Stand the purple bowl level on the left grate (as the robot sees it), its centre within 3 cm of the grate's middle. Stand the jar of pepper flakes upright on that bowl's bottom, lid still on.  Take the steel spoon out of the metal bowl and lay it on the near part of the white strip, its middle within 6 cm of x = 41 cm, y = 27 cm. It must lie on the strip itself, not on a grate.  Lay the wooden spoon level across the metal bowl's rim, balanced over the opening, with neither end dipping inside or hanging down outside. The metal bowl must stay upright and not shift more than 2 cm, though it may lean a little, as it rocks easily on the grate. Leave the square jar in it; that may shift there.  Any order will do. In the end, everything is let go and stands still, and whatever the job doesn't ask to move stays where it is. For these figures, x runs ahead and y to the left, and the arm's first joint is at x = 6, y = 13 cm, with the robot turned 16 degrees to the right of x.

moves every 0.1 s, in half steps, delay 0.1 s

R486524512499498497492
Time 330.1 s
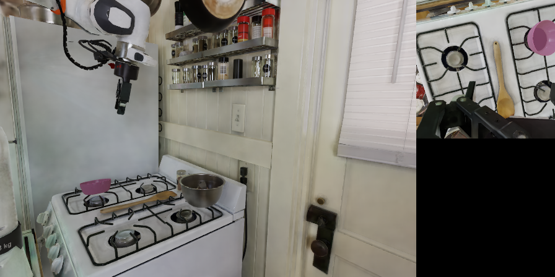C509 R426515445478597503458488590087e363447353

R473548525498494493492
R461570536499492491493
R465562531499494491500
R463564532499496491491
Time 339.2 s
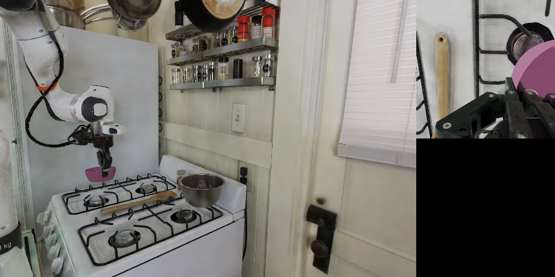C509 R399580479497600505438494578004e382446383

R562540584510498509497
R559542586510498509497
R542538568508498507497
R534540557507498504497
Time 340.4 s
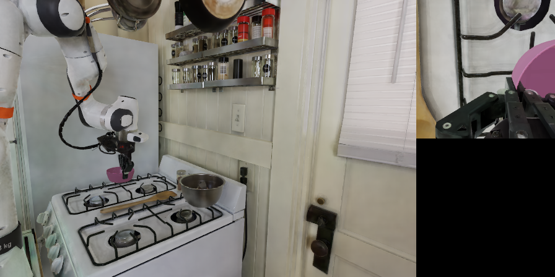C509 R411589495490599510438486578004e399452398

R505538510
R505534512
R503528511
R503522511
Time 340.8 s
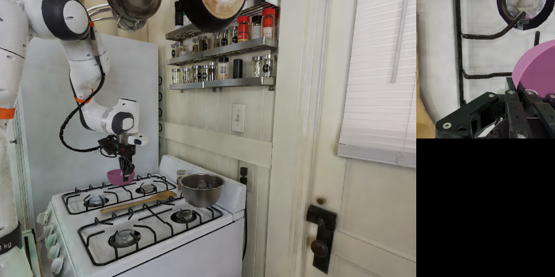C509 R412591495490599510438486577004e400453399

R503518511
R503516511
R503516511
R500516508
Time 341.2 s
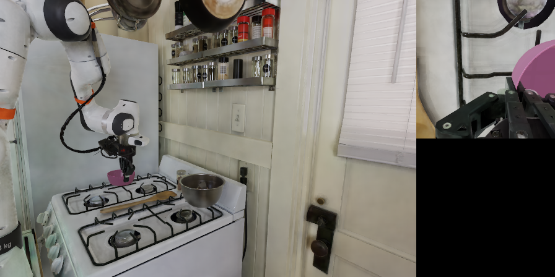C509 R412592496490599511437486577004e401454400

R498512506
R499506504
hold
hold
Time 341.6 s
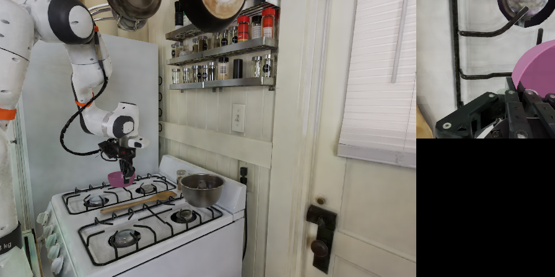C509 R412594497491599511438485577004e402455401

hold
hold
hold
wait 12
R499498497500500500531
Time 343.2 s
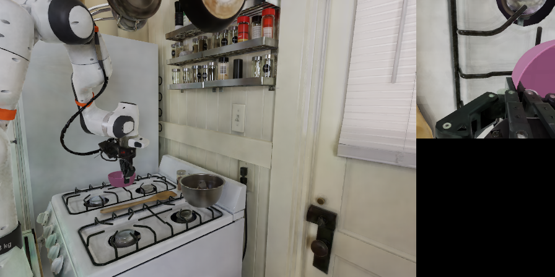C509 R412594497491599512438485577003e402455401

R499498497500500500531
R499498497500500500529
R499498497500500500519
R499500496500500500510
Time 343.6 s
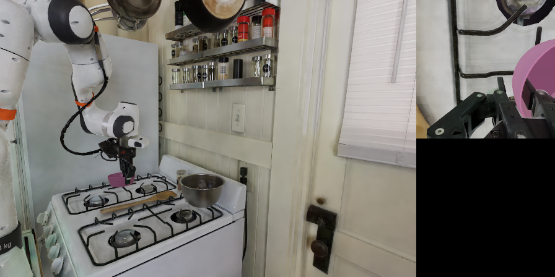C509 R412594497491599512438485577034e402455401

hold
R499500496
hold
hold
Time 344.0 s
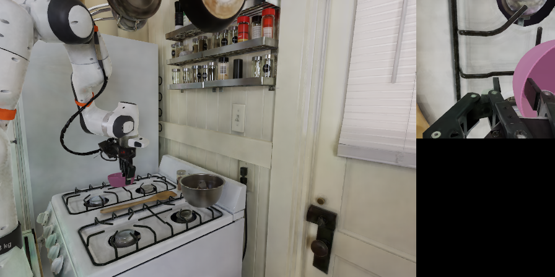C509 R412594497491599512438485577035e402455401

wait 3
R509460497501500498500
R519418493502500494500
R543390490504502487500
R564374489507500477500
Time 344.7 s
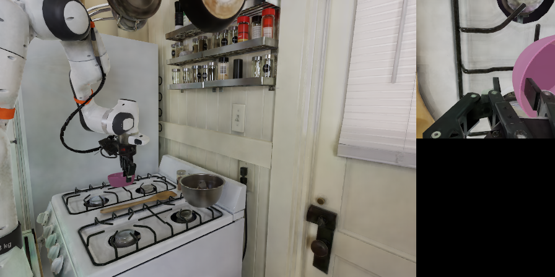C509 R415587497494599513439486578035e399452397

R580404492508498475511
R590440495508498475511
R591474497505498477509
R597496505507500479510
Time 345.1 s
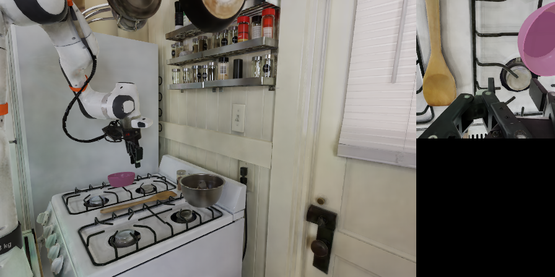C509 R427573496506598517437491577046e393448390

R600504517509500478510
R595508524510500480508
R595512530510500480510
R594516536510502482510
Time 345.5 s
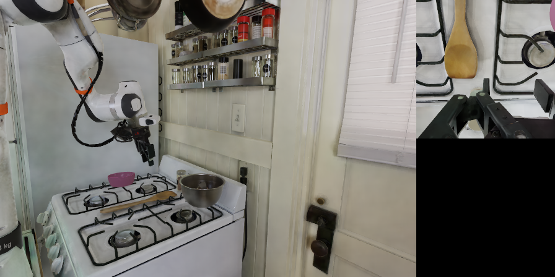C509 R441572496518596520437496577056e395449389

R590516539509502484509
R566516537507500490500
R555516538507500492510
R547516536507498492510
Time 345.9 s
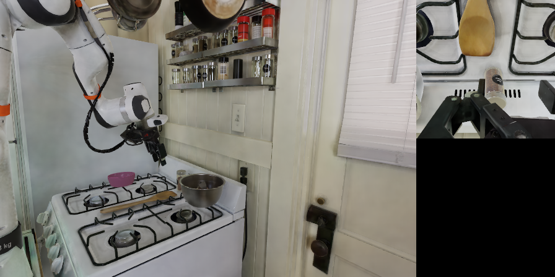C509 R452572497526594522438499578066e398450391

R546516535507498492510
R542516534506498494500
R534516532506500495500
R530516530506500495500
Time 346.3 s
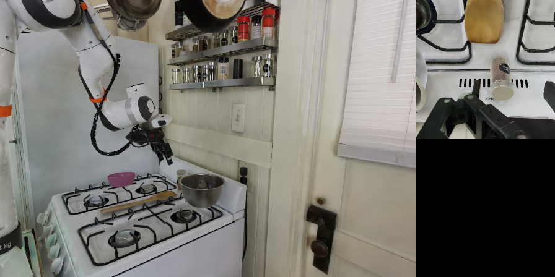C509 R458572498530592524438500578076e401451392

R526516529504498495500
R525518529504498495500
R523518528
R521518527
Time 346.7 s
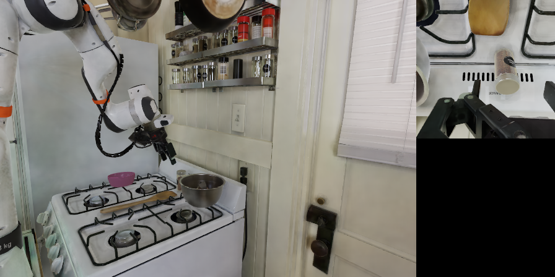C509 R461571499533591524438501578076e402451393

R516518528
R511518526
R509518526
R507518523
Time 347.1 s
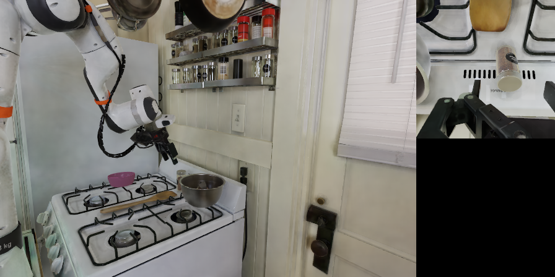C509 R462571500533591525438501579076e403452394

R505518523
R506518521
R505516518
R504512514
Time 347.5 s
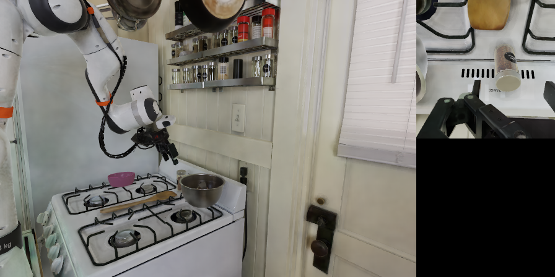C509 R463573501533591525437501578076e404453395

R503506509
R501500504
hold
R499496497
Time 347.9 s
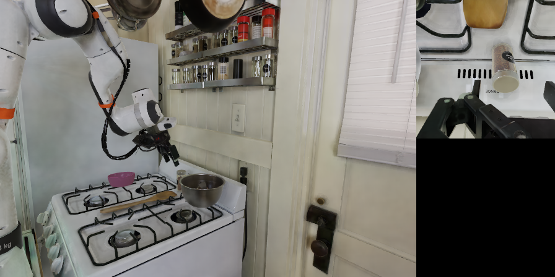C509 R463574503532591526437500578076e405454397

R499496496
R499496496
R499496496
R499496496
R499496496
R499496496
R499496496
R499496496
R497498495
R497500495
R498500493
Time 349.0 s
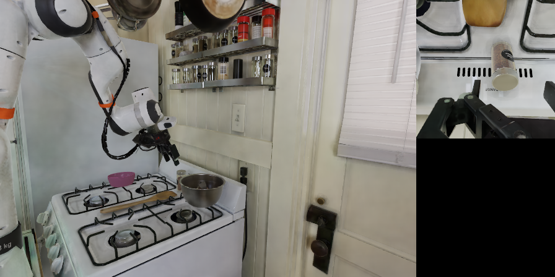C509 R464573503533591526437500578076e405454396

R498502493
R497502495
R499500496
hold
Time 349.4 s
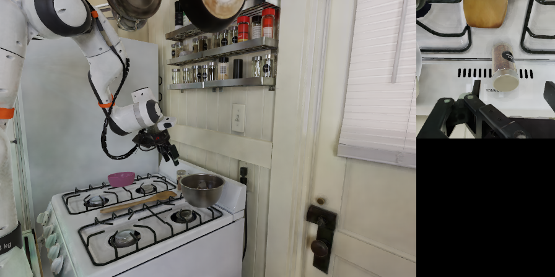C509 R463574503533591526437500578076e405454396

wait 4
R510528509
R520556517
R526576525
R530596539
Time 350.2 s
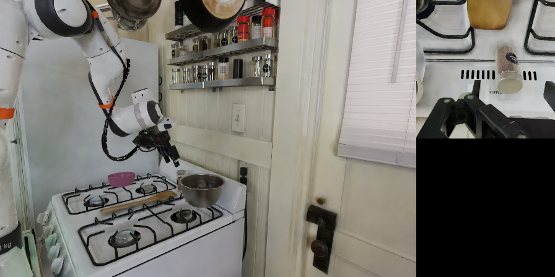C509 R465577501534591525438502578076e406455398

R534604551
R537604556
R535596555
R533588554
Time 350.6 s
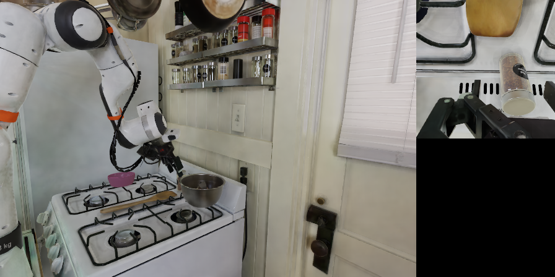C509 R469590504533591524438502578076e412461405

R524562545
R517540539
R511524531
R507514525
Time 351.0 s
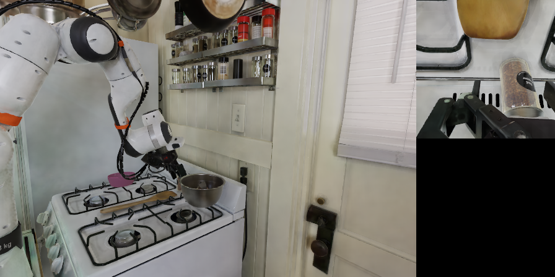C509 R471596507532591524438501578076e415466410

R505512523
R504514520
R503514518503498499460
R502514513503498499460
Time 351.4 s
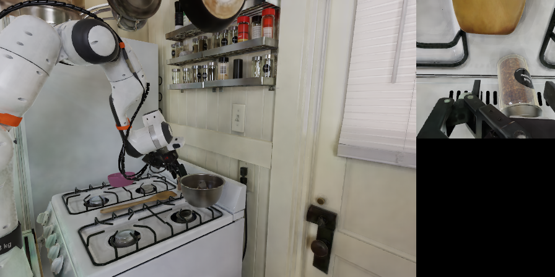C509 R472596509533591525437501578074e416467411

R502508507503500499460
R501502503502500501460
R500498500500500500460
R501496498500500500460
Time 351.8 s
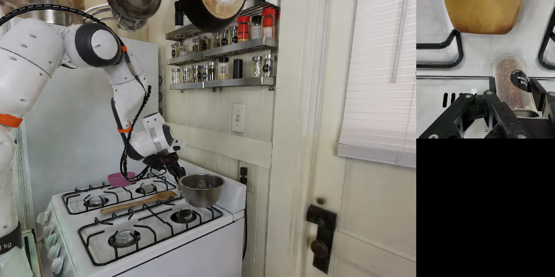C509 R472598510533591526437500578043e416468412

R499496496500500500460
R499496497500500500460
R499496497500500500460
R499496496
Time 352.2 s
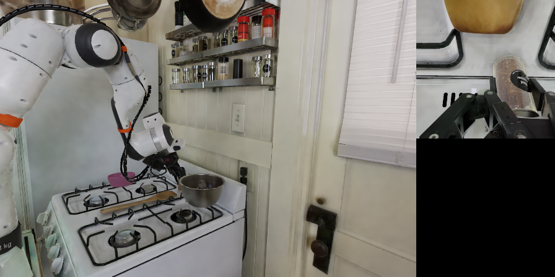C509 R472598510533591526437500578042e416468412

R499496497
R499496496
R499496497
R497452497
R495408496
R466380494
R436370484
R403382476494498500490
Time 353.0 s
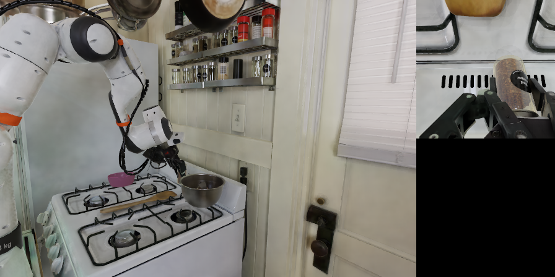C509 R470585513534590529438498578042e413463407

R378398468492498500490
R406436466491498501490
R441464467491500501490
R476488469493502502490
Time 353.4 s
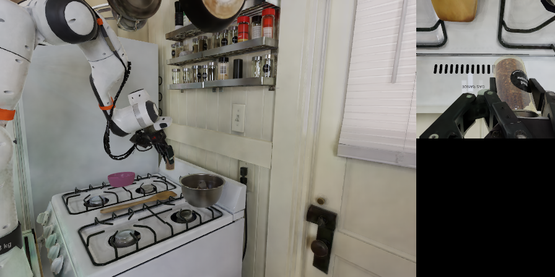C509 R456573512534590529437499577042e405456401

R493500475
R497502482
R498500485
R499496489
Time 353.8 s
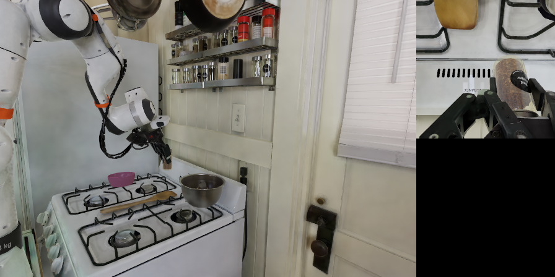C509 R455573510533590527438499578042e403454399

R499494491
R497494495
R497496497
hold
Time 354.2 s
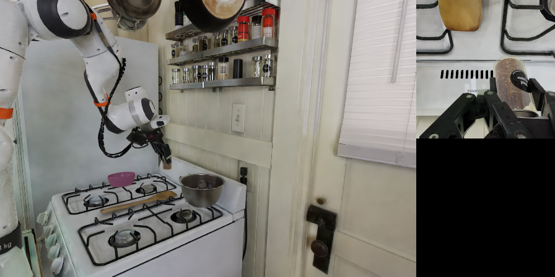C509 R455572509533591526438500578042e402454399

hold
hold
hold
hold
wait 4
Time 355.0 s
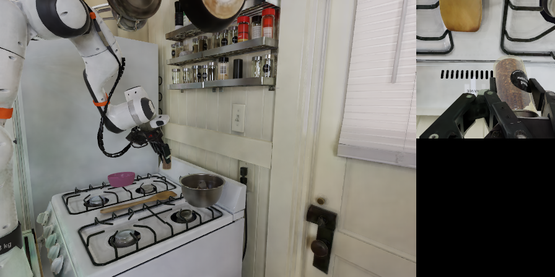C509 R455572509533591526437500578042e402454398

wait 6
R472502504499500497490
R442502505
R417500503497500497490
R401498500495502494490
R399492495496504492490
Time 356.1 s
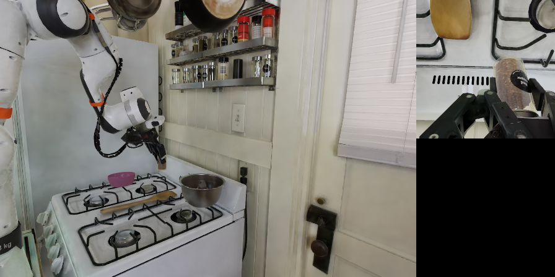C509 R445574510532591525436501577042e400453399

R404488493496504492490
R407488490497504491490
R409488490499504491490
R411490491499506491490
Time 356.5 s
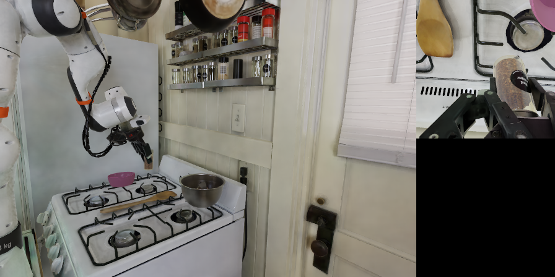C509 R430573511534591523435505576042e395452398

R410490493499506491490
R410490493499506491490
R411490495499504491490
R414504494499504491490
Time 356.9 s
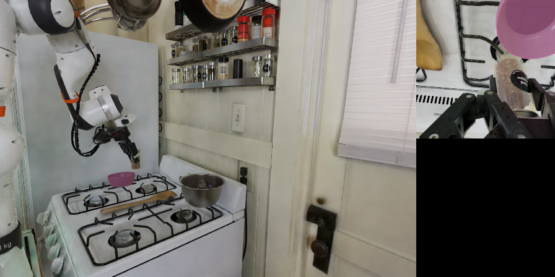C509 R415573510536591520436508576042e391451398

R418518495499504491490
R430524495500504492490
R459542498502504494490
R484554499503504497490
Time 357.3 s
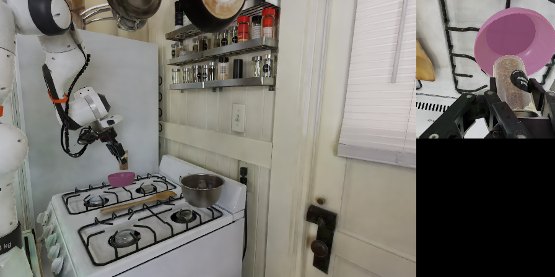C509 R403576509538591519436511576042e388451400

R502562501503504497490
R505560504
R501552509
R498542512506502502490
